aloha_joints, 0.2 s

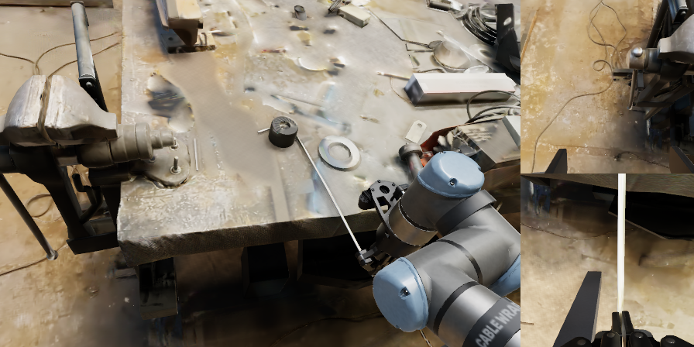R joints -81 -62 -148 -64 91 7, 243 -405 32, -6 0 -100, 3 -100 0, 5. L joints -43 -53 -111 -85 70 41, 374 379 375, 48 1 -88, 2 -100 0, 88. Camera 75 -2 712, 52 -29 -80, -30 -94 15
[-0.758, -0.927, -1.935, -1.481, 1.224, 0.722, 1.00, -1.415, -1.081, -2.578, -1.112, 1.580, 0.119, 0.06]

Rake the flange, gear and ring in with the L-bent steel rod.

[-0.758, -0.927, -1.935, -1.481, 1.224, 0.722, 1.00, -1.400, -0.976, -2.617, -1.181, 1.581, 0.134, 0.00]
